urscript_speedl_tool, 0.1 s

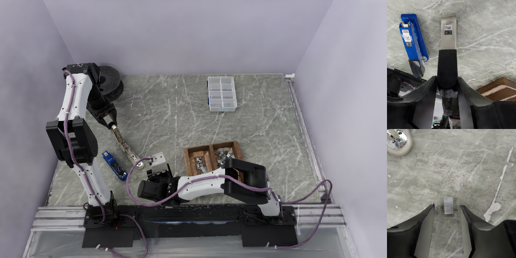R -117 933 326, -28 61 75, 93 -2 37, 33. L -316 798 501, 5 100 -5, 74 0 67, 27. Camera 962, 2 86 52, 100 -2 0

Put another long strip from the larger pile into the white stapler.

speedl(in_tool([-0.020, -0.004, 0.013, 0.00, 0.00, 0.00]), a=5) # right
rq_move(158) # right
speedl(in_tool([0.000, 0.000, -0.006, 0.00, 0.00, 0.00]), a=5) # left
rq_move(209) # left
